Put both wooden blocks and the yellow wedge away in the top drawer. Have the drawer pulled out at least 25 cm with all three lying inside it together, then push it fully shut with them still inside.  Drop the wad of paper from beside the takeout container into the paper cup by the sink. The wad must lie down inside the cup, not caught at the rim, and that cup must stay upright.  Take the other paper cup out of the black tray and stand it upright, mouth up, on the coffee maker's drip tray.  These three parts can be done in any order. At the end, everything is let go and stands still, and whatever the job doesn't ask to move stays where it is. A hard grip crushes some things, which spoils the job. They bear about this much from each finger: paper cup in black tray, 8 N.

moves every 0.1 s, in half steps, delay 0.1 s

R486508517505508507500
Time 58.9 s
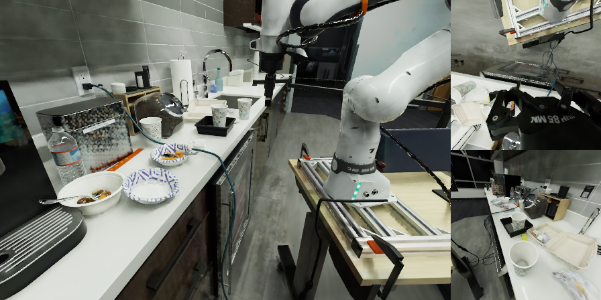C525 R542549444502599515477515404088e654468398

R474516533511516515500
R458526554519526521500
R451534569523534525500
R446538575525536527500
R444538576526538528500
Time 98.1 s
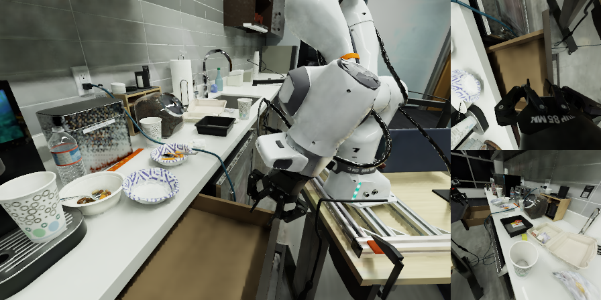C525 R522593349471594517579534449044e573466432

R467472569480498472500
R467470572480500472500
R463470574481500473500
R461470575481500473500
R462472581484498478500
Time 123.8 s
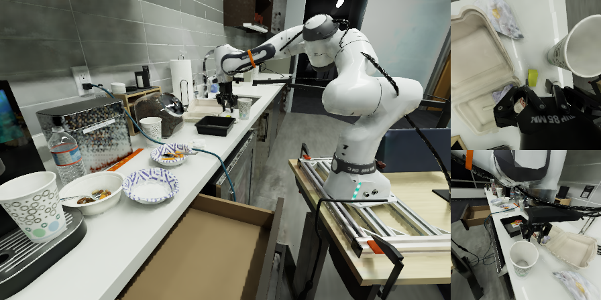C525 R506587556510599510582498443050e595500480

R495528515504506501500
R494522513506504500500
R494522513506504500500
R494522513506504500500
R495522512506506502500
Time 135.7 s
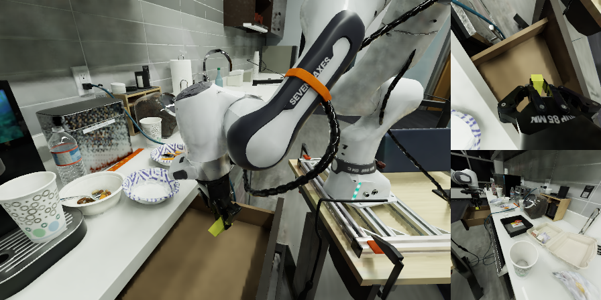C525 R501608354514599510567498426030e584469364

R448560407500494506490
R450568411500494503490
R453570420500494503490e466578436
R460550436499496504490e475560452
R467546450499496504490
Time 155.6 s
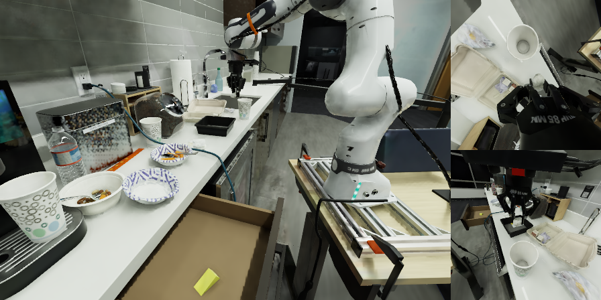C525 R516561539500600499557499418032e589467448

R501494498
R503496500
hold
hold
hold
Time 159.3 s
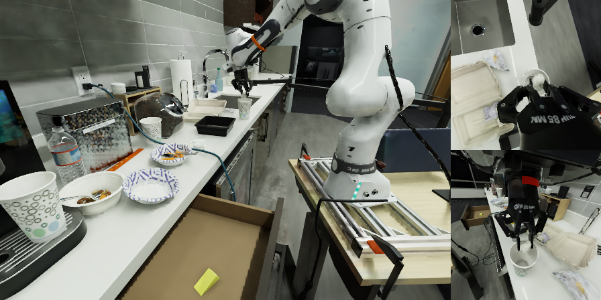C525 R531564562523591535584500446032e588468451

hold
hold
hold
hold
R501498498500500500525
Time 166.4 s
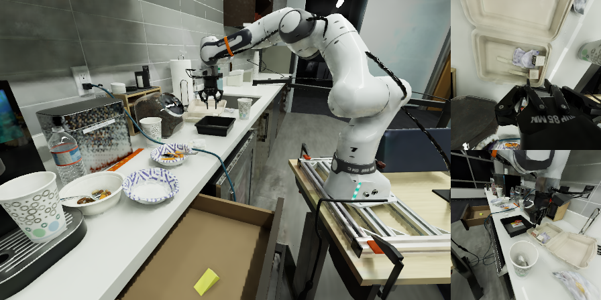C525 R483580542502600498600498497044e572493467

R496540510505498504500
R492536512505498504500
R492532512505498504500
R491528513505498504500
R493528515505498504500
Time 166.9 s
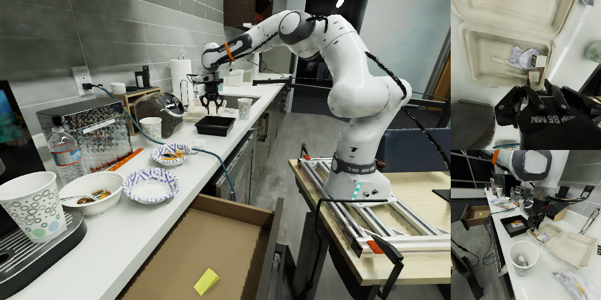C525 R484586542502600497600498497044e572493468

R491526516507498504500
R491528516507498504500
R493528515506498502500
R491528513505500504500
R491522513505500504500
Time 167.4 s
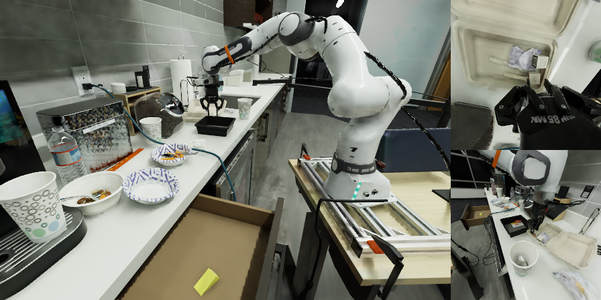C525 R484589542502600497600498498044e572494468

R490518515506500505500
R491514513507500504500
R491510513506500502500
R492510512506500502500
R491508513506500502500
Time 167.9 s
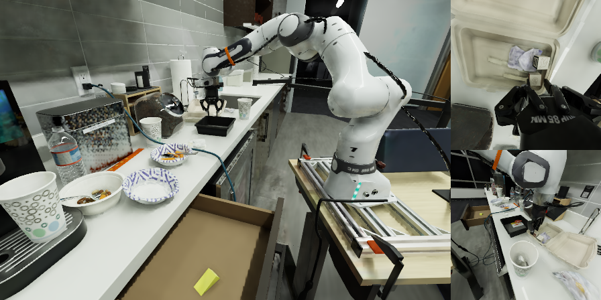C525 R484591542502600497600498498044e572495469

R492508512
R495508506
R497504503
hold
hold
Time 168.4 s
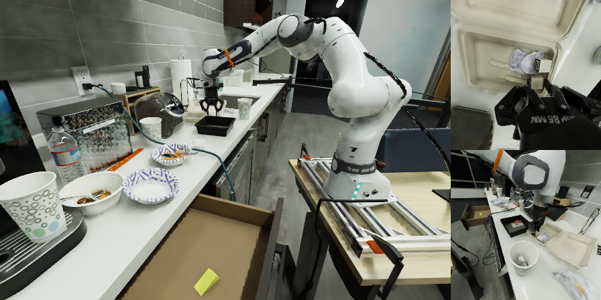C525 R483592544501600500600499498044e572496469

hold
R500498500500500500460
R500498500499500502460
R500498500499500502460
R498498499499500502468
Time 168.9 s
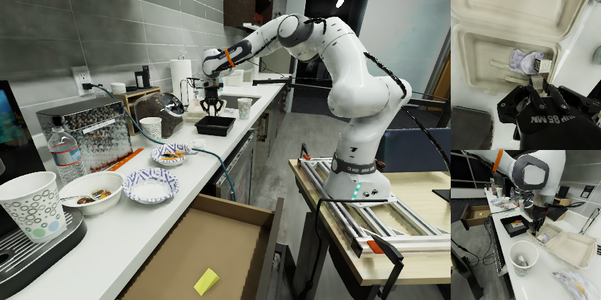C525 R483592544501600500600499498031e572496469

R498498499499500502470
R498500496500500500470
R500500497500500500470
hold
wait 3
R500466497
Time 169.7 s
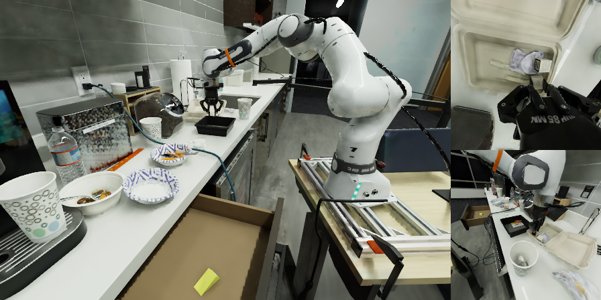C525 R483592544500600500600500498030e572495469

R500432497
R502404486
R504384474
R509408471
R514440475495500496490
R516472482494500495490
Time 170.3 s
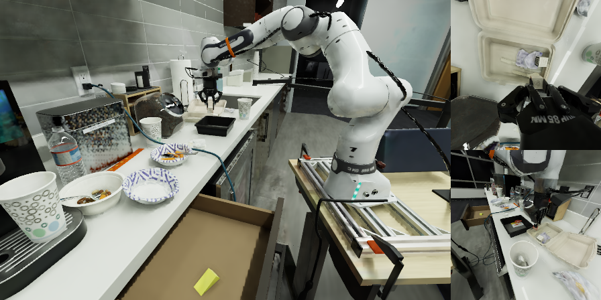C525 R481578543498600502600502498030e573490466

R516494485494500495490
R515498486494500495490
R513498488494500495490
R511494491
R507492495
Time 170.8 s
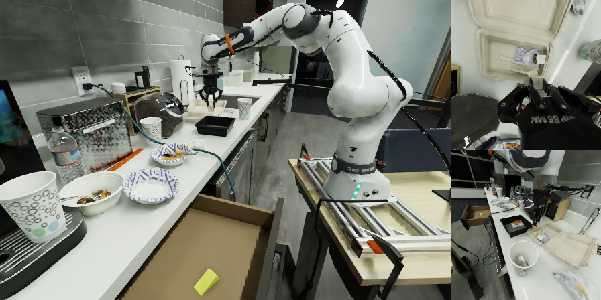C525 R482577541500600500600500498030e574489466

R503492500
R502492501
R500494503
R499496504
R497500503
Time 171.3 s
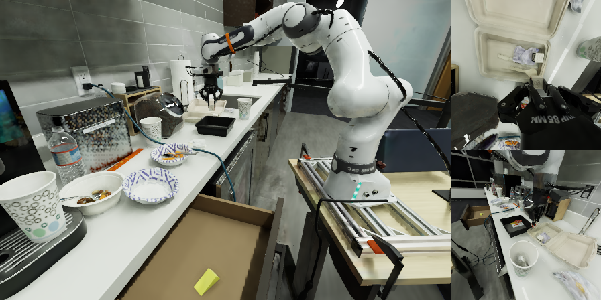C525 R483576540501600499600499497030e574489465

hold
R497502500
R497502500
hold
hold
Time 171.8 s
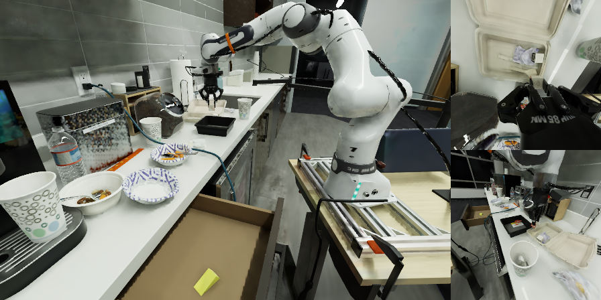C525 R483576540501600499600499498030e574488465

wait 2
R499502470502502501490
R501500440502506501490
R502500428502506501490
R505498412504510501490
R510496403507512501490
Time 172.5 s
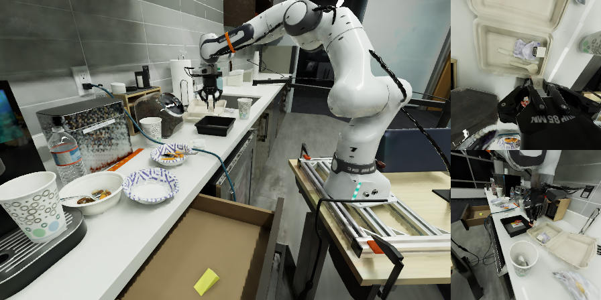C525 R482576534501600498600499498030e574486463

R515496397507514501490
R521498391507514501490
R524498391507514501490
R527500393507514501490
R527500393507514501490
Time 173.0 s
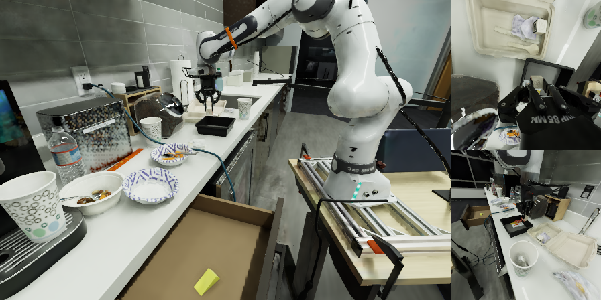C525 R481575517502600498600498493030e577476455

R527500393509514502490
R525500395509514502490
R525500395509514502490
R525500395509516502490
R524500396509516502490
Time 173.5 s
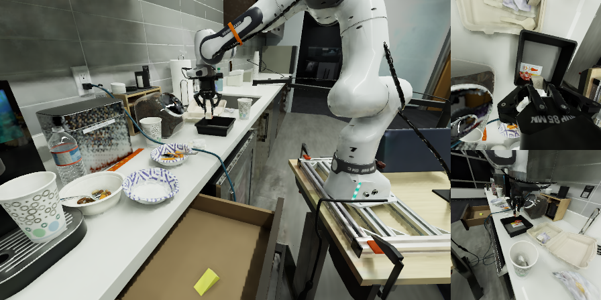C525 R482574498503600499599497488030e580468445

R524500396509514502490
R523500398509514502490
R521502399511514502490
R521502399511514502490
R521502399511514502490
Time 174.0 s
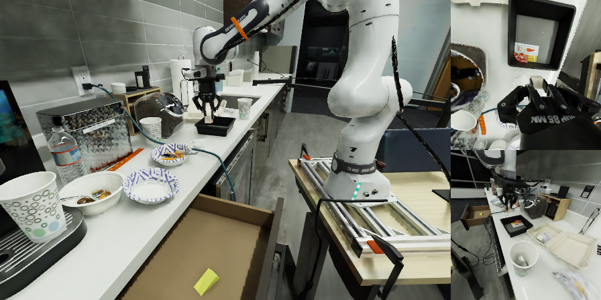C525 R483574479503600499598497482030e583462434

R521502399511514502490
R521502402511514502490
R521502402511514502490
R520504404511514502490
R522506405511514502490
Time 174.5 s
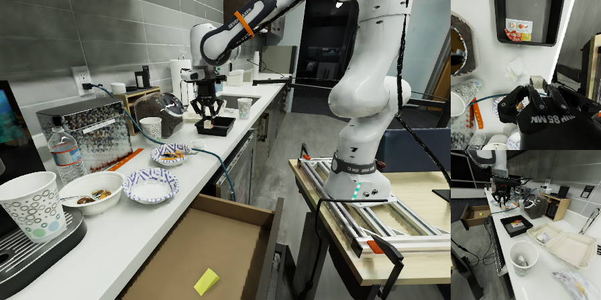C525 R485573460504600500597497477030e585458422

R520508406511514502490
R522508408511514502490
R523512409511514502490
R523514409511514502490
R524516412513514503490
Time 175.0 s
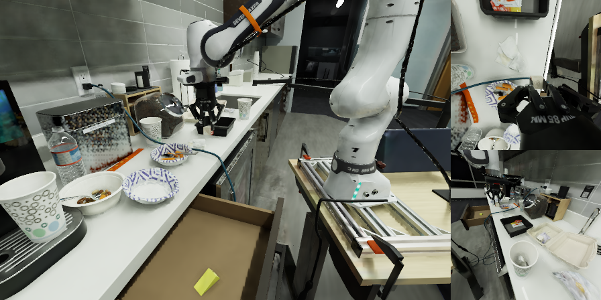C525 R486573441505600501596496472030e587456412

R525520413512514505490
R528522413512514505490
R530524417513514503490e528496450
R530526417513514503490e525496456
R530528417512514505490
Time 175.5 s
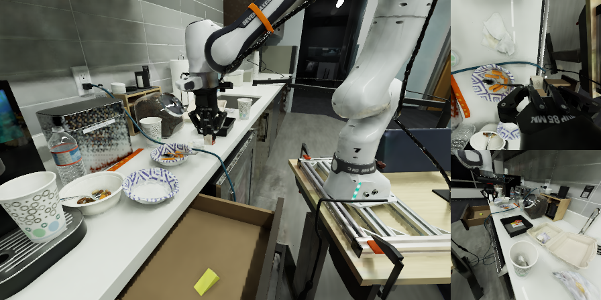C525 R489575422505600503594496467030e590455404

R529530421510514504490
R530532423510516504490
R530536423510516504490
R531538421510514504490
R531540421509514505490
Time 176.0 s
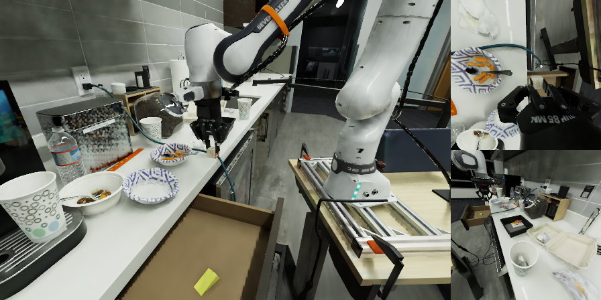C525 R493579405507600504592495461030e592455400

R531540421509514505490
R531540421509514505490
R531542421509514505490
R530546420509514505490
R527548420509512505490
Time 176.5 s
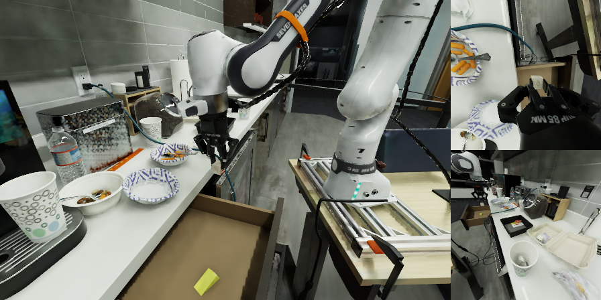C525 R498584389507600506589496455030e592455398

R521554421507512504490
R518560418505512504490
R512564415502512504490
R507572413499508504490
R499578409495506503490
